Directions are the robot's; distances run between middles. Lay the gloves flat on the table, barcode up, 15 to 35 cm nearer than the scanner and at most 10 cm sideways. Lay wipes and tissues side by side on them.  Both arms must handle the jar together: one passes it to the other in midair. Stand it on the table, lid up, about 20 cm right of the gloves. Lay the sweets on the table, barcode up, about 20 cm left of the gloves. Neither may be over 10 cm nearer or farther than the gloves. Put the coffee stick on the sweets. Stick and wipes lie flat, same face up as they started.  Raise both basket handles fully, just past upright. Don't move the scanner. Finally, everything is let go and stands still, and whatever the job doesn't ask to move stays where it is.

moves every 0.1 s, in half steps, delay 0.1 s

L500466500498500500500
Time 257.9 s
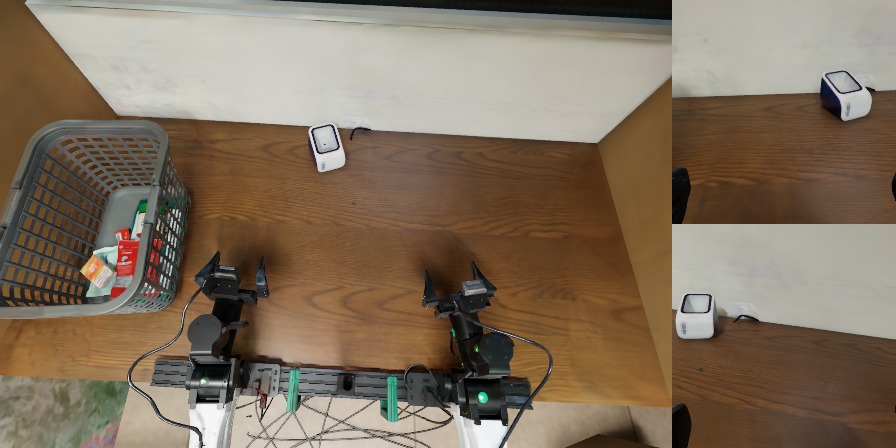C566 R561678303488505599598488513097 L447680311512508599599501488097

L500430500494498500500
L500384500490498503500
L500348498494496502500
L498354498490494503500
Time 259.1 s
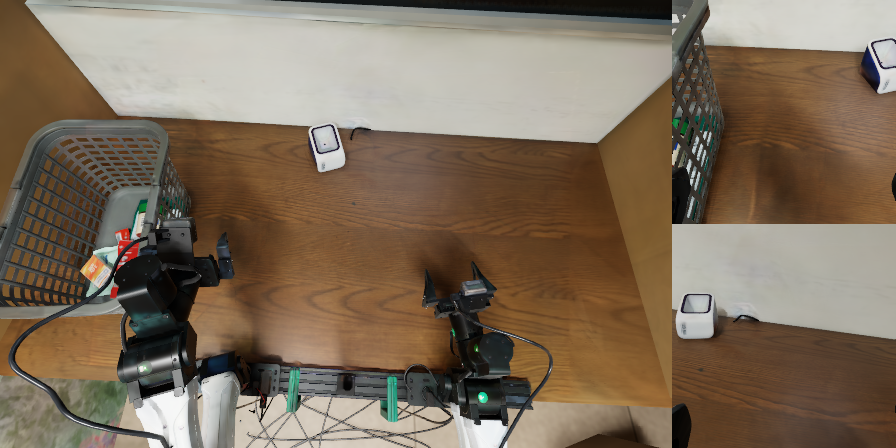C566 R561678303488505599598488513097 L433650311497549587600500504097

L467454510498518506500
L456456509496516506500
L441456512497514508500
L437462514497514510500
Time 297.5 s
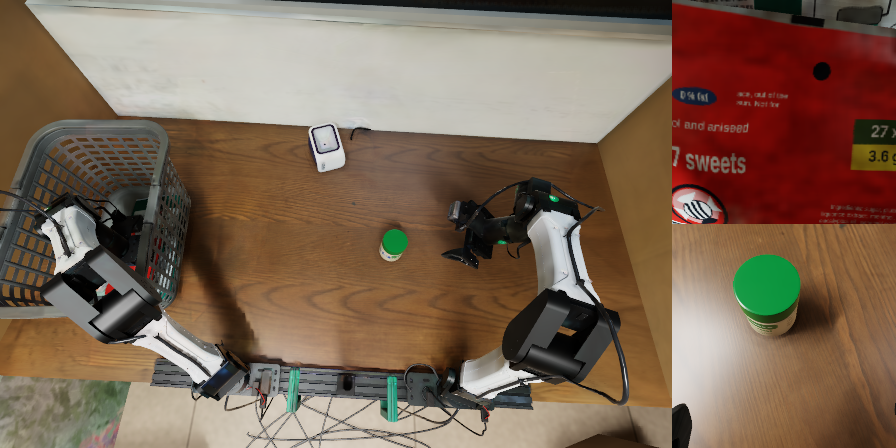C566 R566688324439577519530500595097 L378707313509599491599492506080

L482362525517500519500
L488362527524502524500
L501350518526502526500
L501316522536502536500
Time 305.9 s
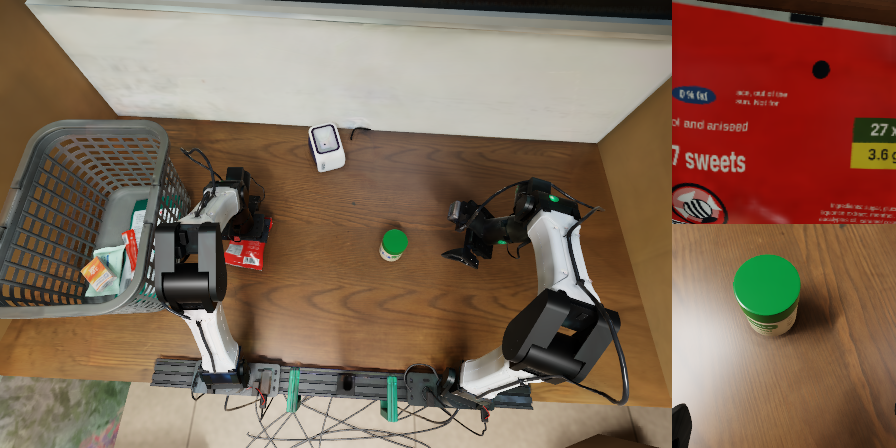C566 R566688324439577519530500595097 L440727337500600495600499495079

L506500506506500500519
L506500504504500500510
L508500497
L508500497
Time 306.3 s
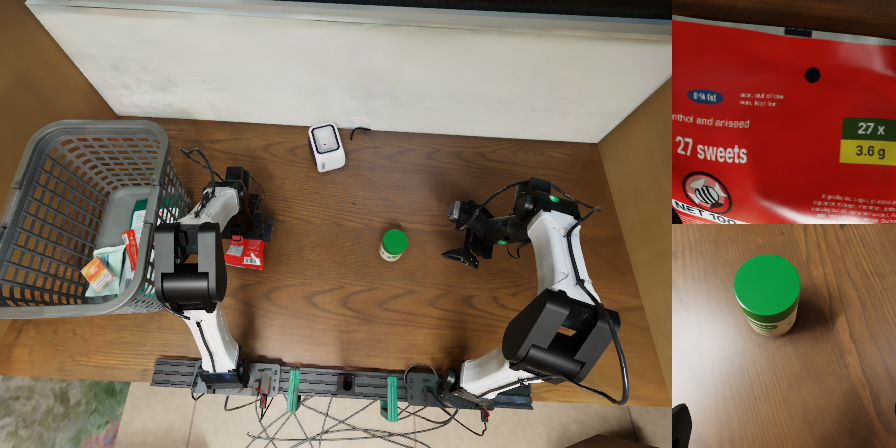C566 R566688324439577519530500595097 L440727338500600497600500495096

L508500497
L508500497
L508500497
L508500497
L508500497
L508500497
L508500497
L508500497
L508500497
L508500497
L508500497
L508500497
L508500497
L508500497
L508468497
L508434497
L506396502504498500500
L500358530520496501500
L491324547536492504500
L491356545536492504500
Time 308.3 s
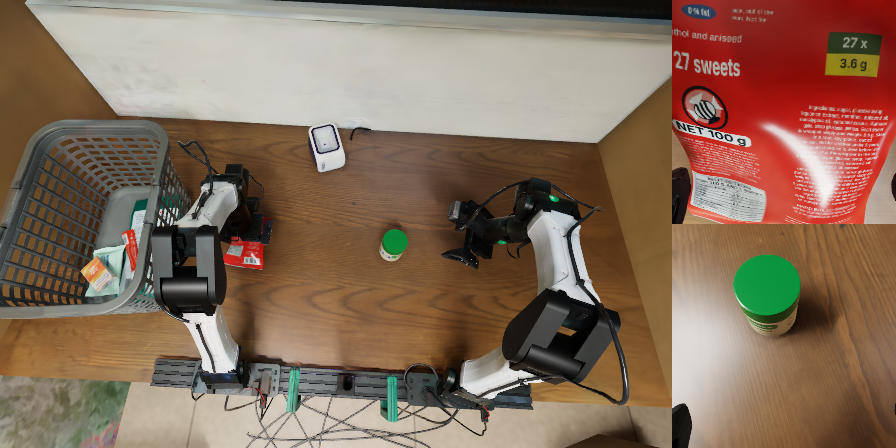C566 R566688324439577519530500595097 L441718333500599488600499495096

L486354535534490506500
L481348521528488506500
L477322522535484508500
L480350529537488508500
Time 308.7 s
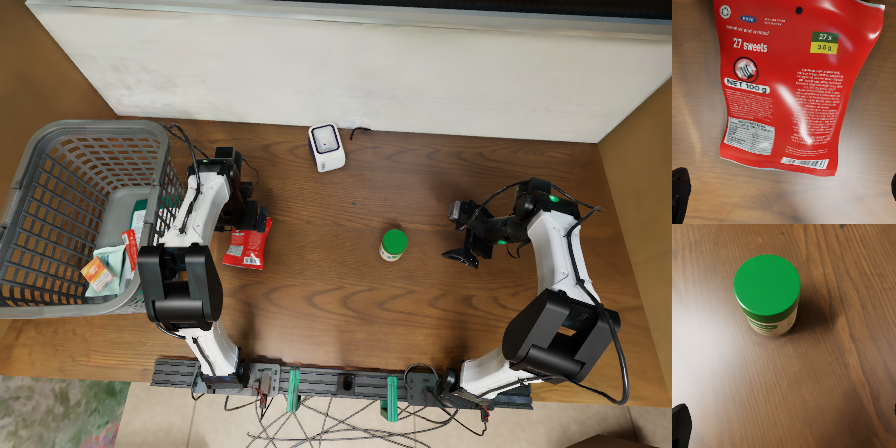C566 R566688324439577519530500595097 L441701335499600495600500499096

L473346522537486510500
L469342510531484508500
L458322509537482510500
L465358512537486510500
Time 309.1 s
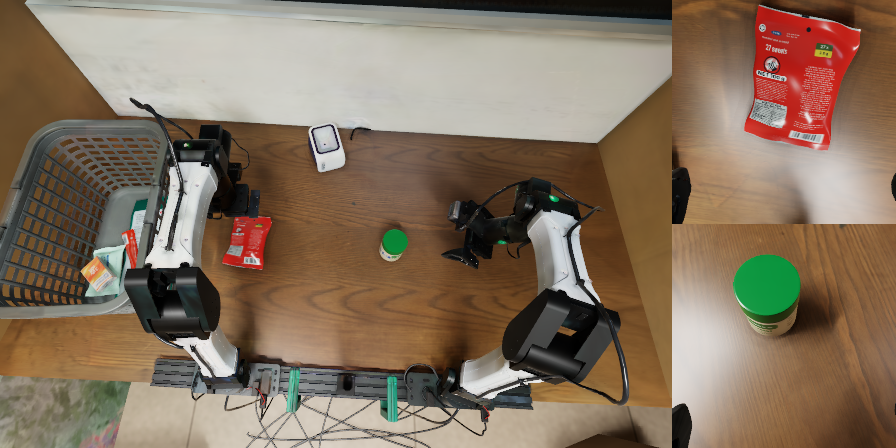C566 R566688324439577519530500595097 L438682336497600503600503505096

L462360503535486510500
L451360491539484509500
L435348494549482511500
L423360485551480513500
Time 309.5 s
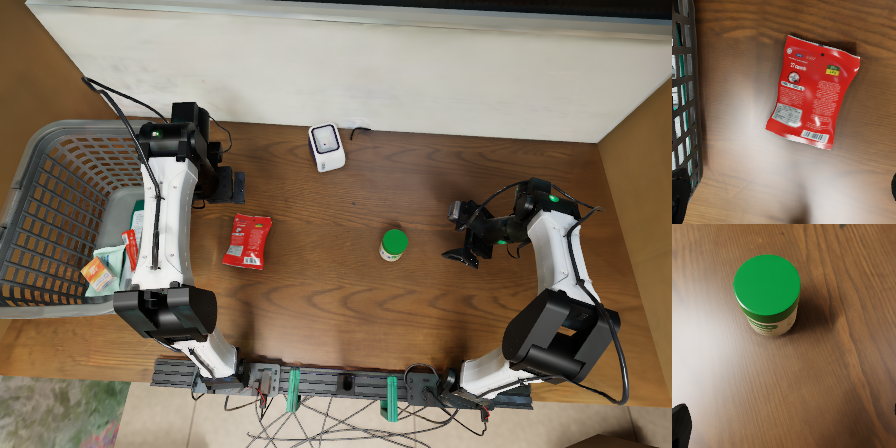C566 R566688324439577519530500595097 L433665338493599515599505512096

L420362475549482515500
L418380469543486515500
L416394471537488516500
L432414472529492514500
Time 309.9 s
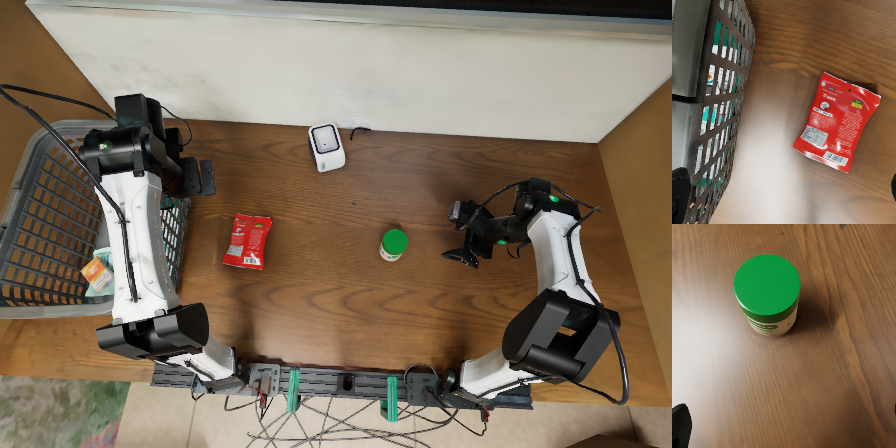C566 R566688324439577519530500595097 L420653336487594530597505524096

L432426474525494512500
L428430471521496513500
L426430469521496513500
L428442471517498509500
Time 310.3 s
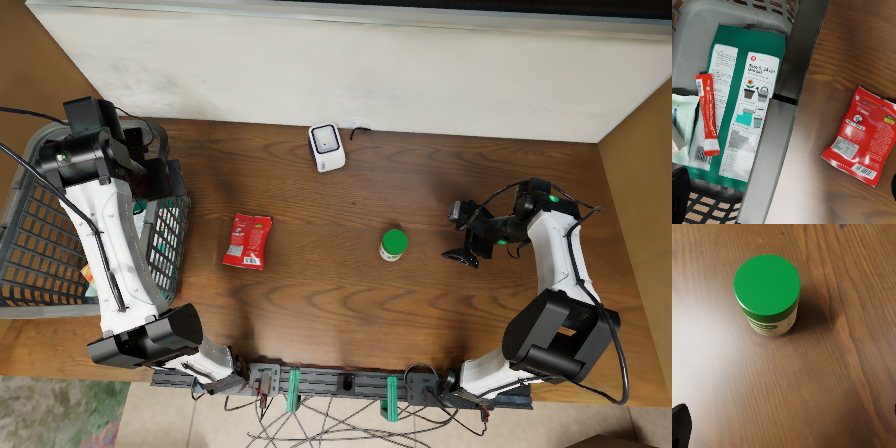C566 R566688324439577519530500595097 L407648333481592534595508532096

L428460471512498505500
L426470473510498503500
L426486477512498505500
L428494479516498507500
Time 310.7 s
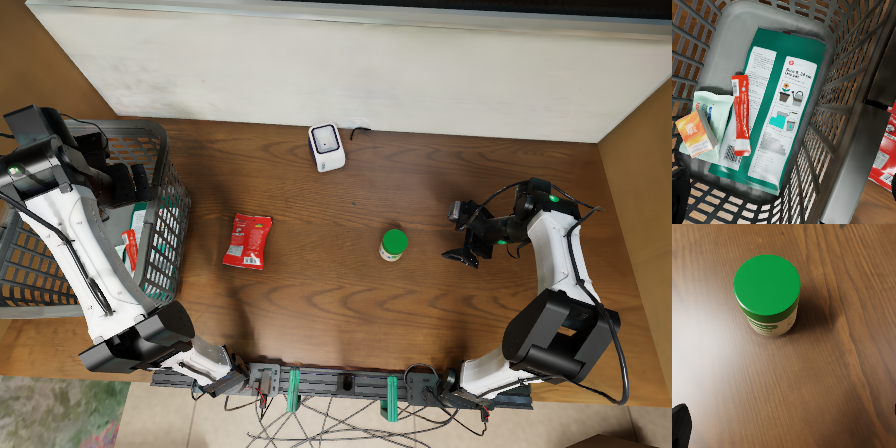C566 R566688324439577519530500595097 L393647329478591535592508537096

L442498478516498507500
L456506467508500501500
L460504467504502498500
L466498470504504498500
